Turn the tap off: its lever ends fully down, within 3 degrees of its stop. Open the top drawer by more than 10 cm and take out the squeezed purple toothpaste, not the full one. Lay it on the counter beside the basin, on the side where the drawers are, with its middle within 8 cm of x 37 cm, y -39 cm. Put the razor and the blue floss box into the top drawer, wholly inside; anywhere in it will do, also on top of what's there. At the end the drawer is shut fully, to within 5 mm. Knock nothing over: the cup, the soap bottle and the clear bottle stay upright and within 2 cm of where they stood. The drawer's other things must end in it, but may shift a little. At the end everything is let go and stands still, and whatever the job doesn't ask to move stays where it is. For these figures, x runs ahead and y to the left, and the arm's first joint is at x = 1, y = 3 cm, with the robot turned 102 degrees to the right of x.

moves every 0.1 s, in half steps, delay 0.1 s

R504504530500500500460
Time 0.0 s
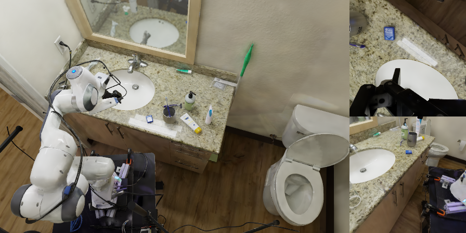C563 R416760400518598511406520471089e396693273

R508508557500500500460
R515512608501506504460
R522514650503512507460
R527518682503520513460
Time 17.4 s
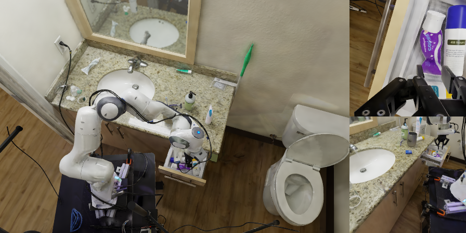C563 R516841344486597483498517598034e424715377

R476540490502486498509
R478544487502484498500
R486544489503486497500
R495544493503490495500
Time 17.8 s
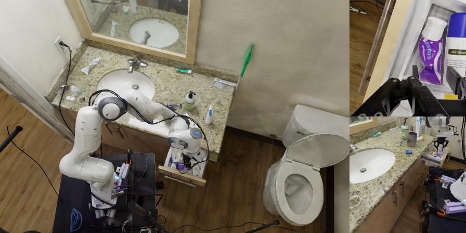C563 R512846344484597481494518598045e425716377

R501546494503492495500
R504548493503494495500
R506550491501494494500
R508552492501496494500
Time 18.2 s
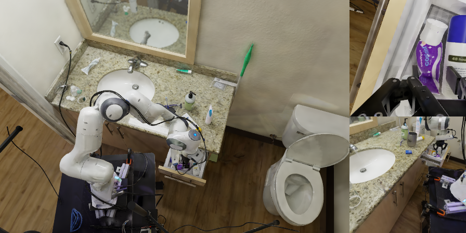C563 R511852345484597482492517598045e427717377

R510552494501496494500
R511552496501494494500
R513540495499494494500
R513526495499494494500
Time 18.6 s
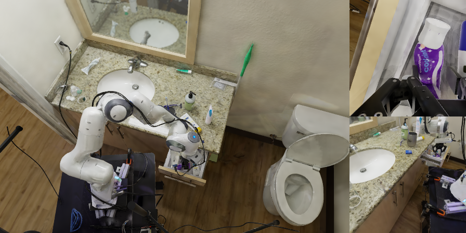C563 R510858345484597483492516598045e429720378

R514516493501494494500
R513512495501496494500
R514510493501496494500
R512508492501496494500
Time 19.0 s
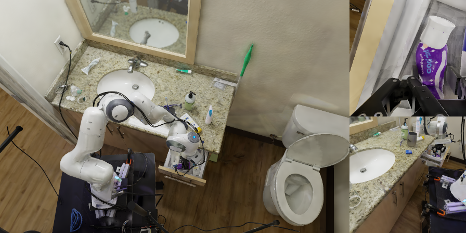C563 R511860345485597482492517598045e430722378

R510508492501496496500
R506506493
R503504495
hold
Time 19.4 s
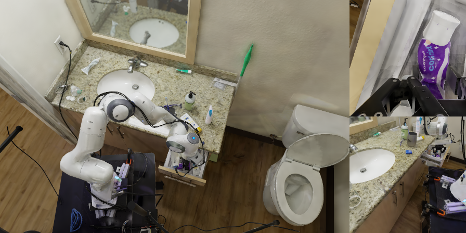C563 R512861344487598482491516598045e430723379

hold
hold
hold
R500498502500500500460
R498498502500500500460
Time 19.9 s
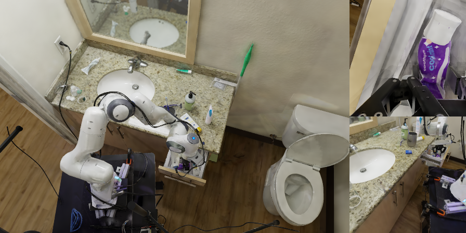C563 R512861344487598482490517598043e430723379

R498498502500500500460
R496498501500500500467
R496498501500500500467
R496498501500500500467
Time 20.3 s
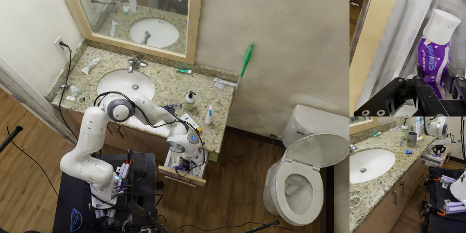C563 R512861344487598482490517598033e430723379

R496476501
R496456501
R496434501
R492414500
R483414504
R476422507503504505490
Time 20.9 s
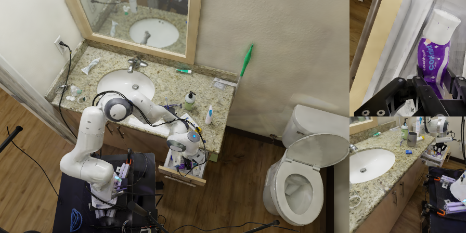C563 R515855344490598481489518598033e428720378

R468426513503506505490
R464424516501506506490
R445400535499502506490
R429378552499496504490
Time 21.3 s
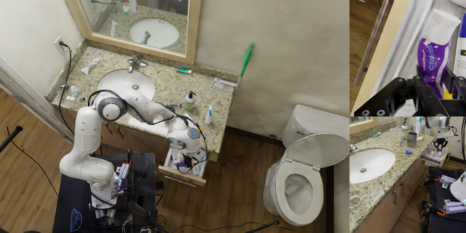C563 R514845345490598482488517598033e423714376

R404370573501490504490
R380376588503486505490
R360398594503482507490
R350420592503480507490
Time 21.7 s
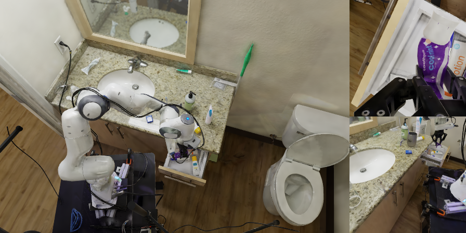C563 R506827356493597479480519596033e406704372

R344440592500476508490
R344450592498472508490
R347460599497468505490
R350464604497466505490
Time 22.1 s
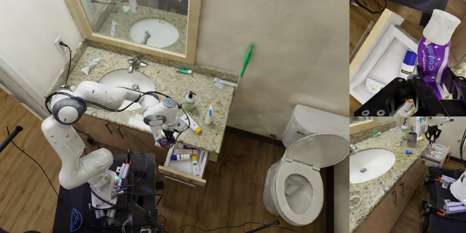C563 R485818373495598479465518592033e386696364

R359468610495464503490
R368470614493464503490
R387474622492464500490
R401476630492466498490
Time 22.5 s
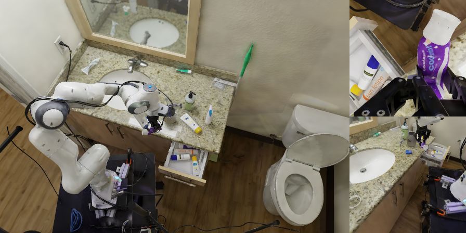C563 R464815392499598478445518582033e371695357

R426482647492468498490
R446488660492470498490
R490498664492472500490
R531504665492476500490
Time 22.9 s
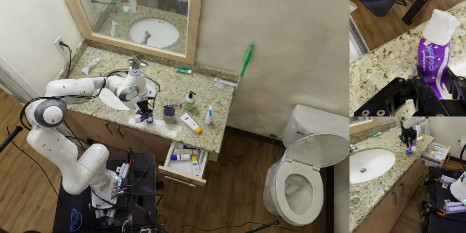C563 R451815415505597477430519569033e369697358

R573510641492482500490
R600514621490486500490
R601518588488490499490
R589522567488494499490
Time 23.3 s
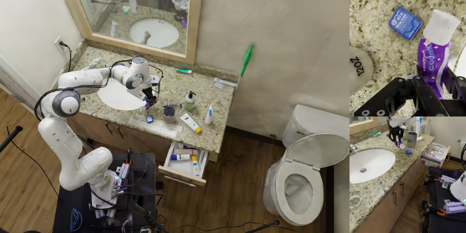C563 R459817437507597479423519562033e378704371

R558532544490498500490
R529542527492498500490
R507548514491498502490
R498552508491500502490
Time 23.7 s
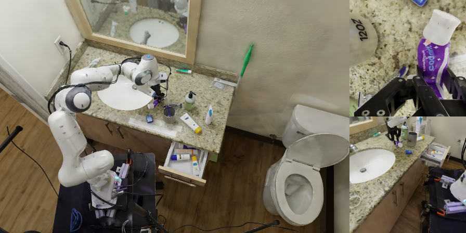C563 R469822444508597477423521560033e385711380

R499536506
R501522506
R503508507
R503500507
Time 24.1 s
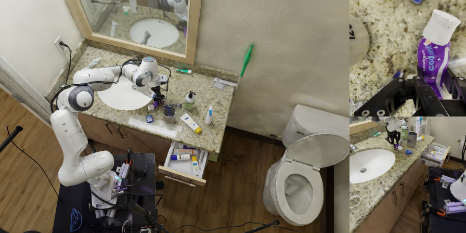C563 R469828444507596474422522559033e385715383

R501498506
R501498504
hold
hold
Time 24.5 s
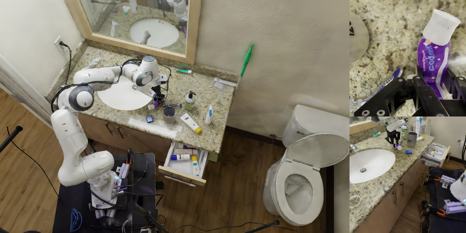C563 R469828445508596475422522559033e385716383

hold
hold
hold
hold
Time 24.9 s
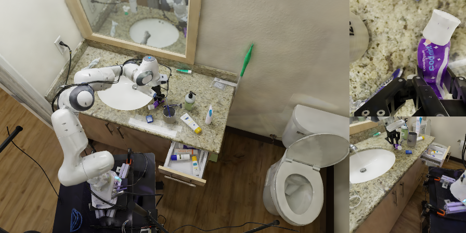C563 R469828445507596474422522559033e386716384

hold
hold
R500498500502500498518
R500498500502500500518
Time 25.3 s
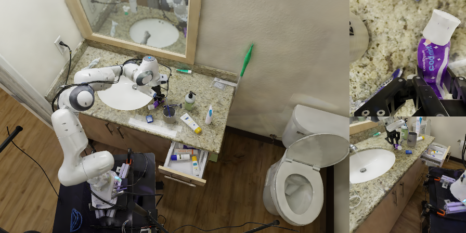C563 R469828445507596473422522559033e386716384

R500498500502500498518
R500498500502500498511
R500472500
R500448500
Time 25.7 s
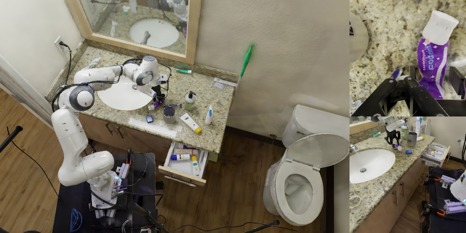C563 R469828445507596473422522559051e386716384

R497424497502506498500
R490408492500512498500
R477410483501530494500
R466420476502548490500
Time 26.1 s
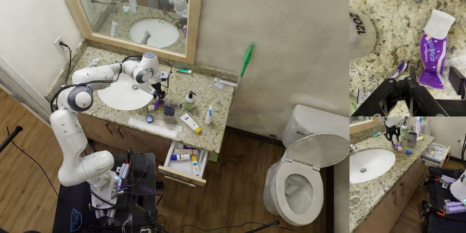C563 R470820446507597475425521562051e385713382

R462434469505562489500
R458448458505572487500
R460462450505576485500
R459470446505580485500
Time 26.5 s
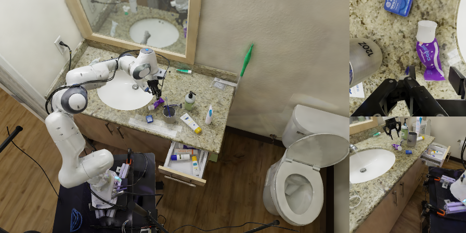C563 R467809444506597477448523583051e382709377

R459480444507582485500
R459488444509584488500
R461494444511584488500
R463500445511584488500
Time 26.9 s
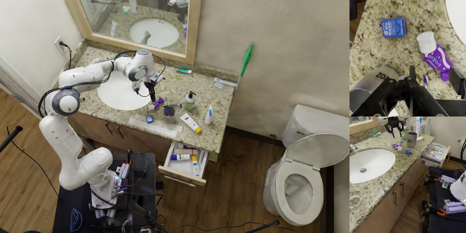C563 R463806438506597478488523597051e376706373

R467504447511582486500
R471508448512582484500
R476514452512582482500
R482518451513582480500
